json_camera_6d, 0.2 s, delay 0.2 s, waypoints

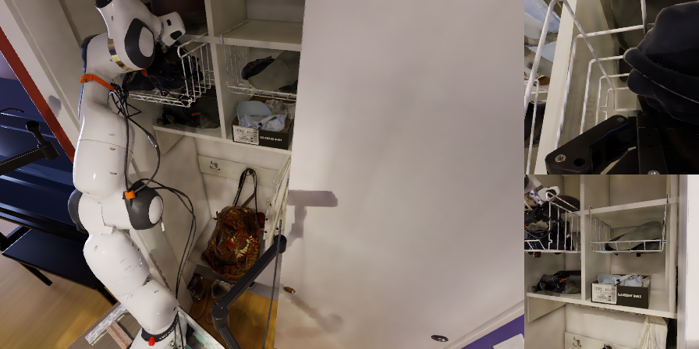R -234 -369 888, 35 12 93, -87 -32 37, 0. Camera 575, 0 -75 -66
{"arm": {"position": [-0.234, -0.369, 0.888], "rotation": [-0.344, 0.939, 0.013, -0.870, -0.324, 0.372], "gripper": 0.000}}

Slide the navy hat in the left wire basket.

{"arm": {"position": [-0.245, -0.348, 0.895], "rotation": [-0.360, 0.931, -0.061, -0.877, -0.315, 0.364], "gripper": 0.000}}
